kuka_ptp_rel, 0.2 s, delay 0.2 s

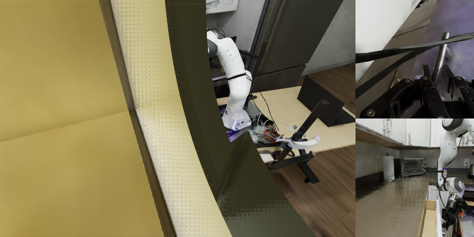R joints -35 33 2 -160 83 128 -82, 220 44 66, 24 78 -57, 53 39 75, 22. Camera 581 812 1088, -15 -69 -71, -98 21 0

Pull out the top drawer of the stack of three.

PTP_REL {A1 -0.06, A2 0.03, A3 -0.14, A4 -0.15, A5 0.17, A6 0.15, A7 0.26}
GRIP(39.0)
